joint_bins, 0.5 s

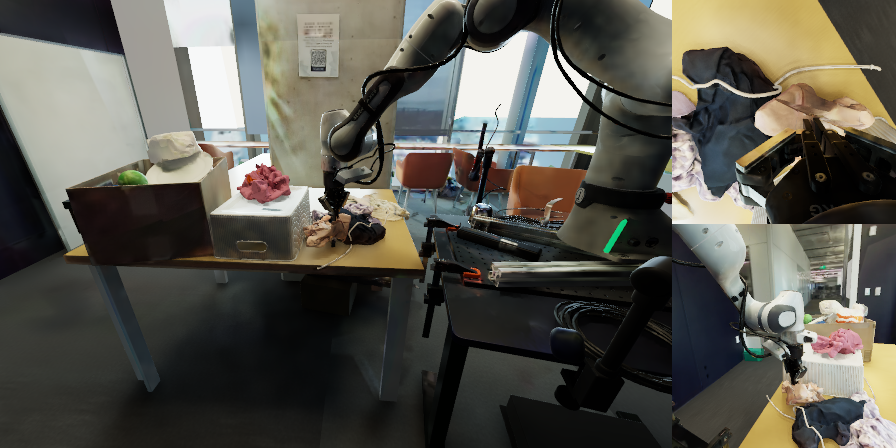R joints -7 52 -4 -90 4 143 14, 675 -131 124, 0 -1 -100, 45 89 -1, 9. Camera 423 711 482, 26 -88 -40, -96 -28 0

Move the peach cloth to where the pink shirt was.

128 128 128 128 128 128 128 0
